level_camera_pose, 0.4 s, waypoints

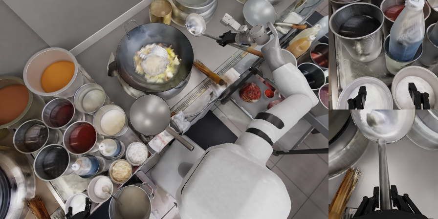R 316 826 650, -42 75 51, 56 -23 80, 21. L -382 848 -204, -38 58 72, 88 -1 47, 72. Camera 1079, 0 96 27, 100 0 0
R579707412458575551556477580021 L404712199462558572588499547072

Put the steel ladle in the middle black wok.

R542703412450575543541477588000
